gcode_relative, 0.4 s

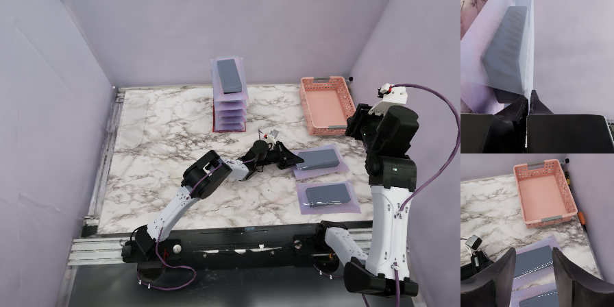R 282 -358 370, 94 -18 -30, -19 -98 0, 43. L 312 -262 71, 20 -98 -5, 5 -4 100, 3. Camera -148 45 959, 49 -3 -87, -4 -100 1

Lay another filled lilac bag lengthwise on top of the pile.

T1 G91 G1 X0.0 Y0.0 Z0.0 A0.0 B0.0 C0.0 S42.6
T2 G91 G1 X0.2 Y-0.1 Z32.5 A0.1 B0.0 C-0.2 S0.0
